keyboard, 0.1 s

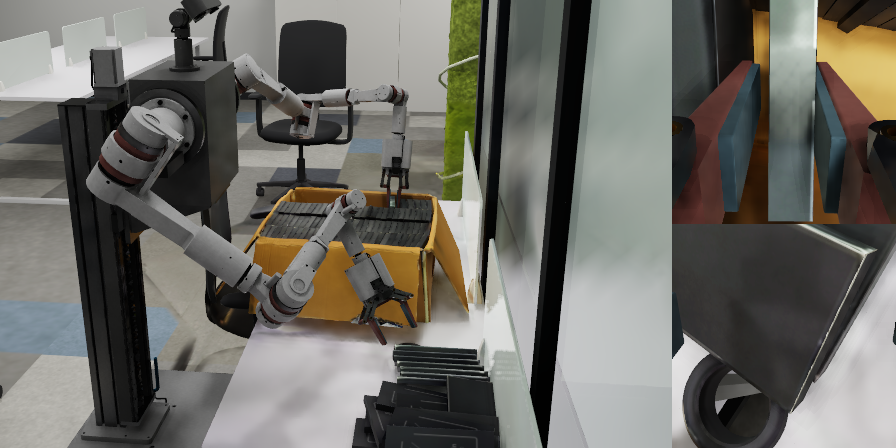R 145 847 1579, 46 82 -35, -84 26 -48, 76. L 166 730 2157, -7 95 -31, -100 -5 6, 19. Camera 919, 0 34 94, 100 0 0

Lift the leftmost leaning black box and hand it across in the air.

R> d2 f11 s10 z2 L> x1
